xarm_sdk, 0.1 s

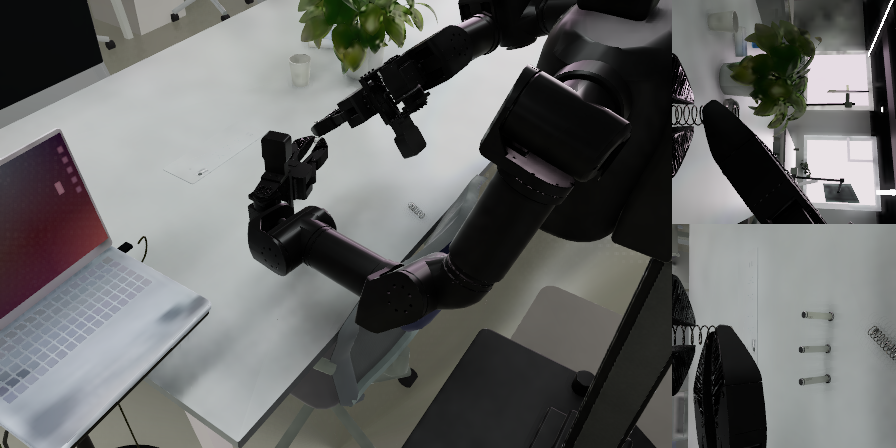R 518 27 253, 76 0 -66, 0 100 0, 13. L 518 33 224, 26 -97 0, -97 -26 0, 15. Camera -136 901 945, 43 -62 -66, -82 -57 0
right.set_servo_cartesian([518.0, 27.0, 253.0, 179.6, 49.1, 179.4])
right.set_gripper_position(120)
left.set_servo_cartesian([518.4, 33.1, 224.4, 16.9, -89.8, 88.0])
left.set_gripper_position(137)

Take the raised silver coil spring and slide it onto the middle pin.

right.set_servo_cartesian([517.5, 27.4, 252.3, 179.5, 48.8, 179.5])
right.set_gripper_position(0)
left.set_servo_cartesian([518.3, 32.0, 225.5, -5.0, -89.9, 109.9])
left.set_gripper_position(222)
